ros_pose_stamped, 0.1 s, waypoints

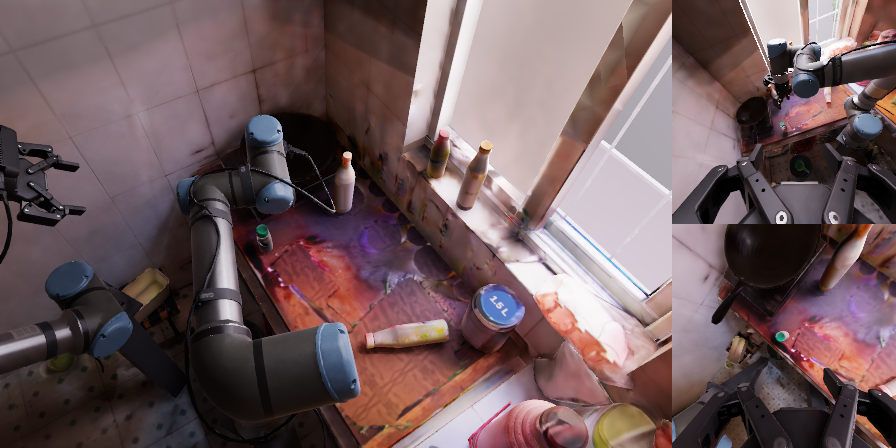R 398 -76 319, 9 16 -98, 23 -96 -14, 87. L 89 84 619, 62 -33 -71, -66 -72 -24, 88. Camera -153 -593 1291, 49 28 -82, 49 -87 0
right_pose: {position: {x: 0.3979, y: -0.0764, z: 0.3194}, orientation: {x: -0.989, y: -0.115, z: -0.053, w: 0.076}}
right_gripper: {position: 0.0873}
left_pose: {position: {x: 0.0887, y: 0.0842, z: 0.6192}, orientation: {x: 0.845, y: -0.375, z: 0.380, w: 0.028}}
left_gripper: {position: 0.0876}

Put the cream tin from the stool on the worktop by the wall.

right_pose: {position: {x: 0.3947, y: -0.0491, z: 0.3109}, orientation: {x: -0.989, y: -0.122, z: -0.044, w: 0.078}}
left_pose: {position: {x: 0.0641, y: 0.0822, z: 0.6243}, orientation: {x: 0.827, y: -0.407, z: 0.385, w: 0.043}}
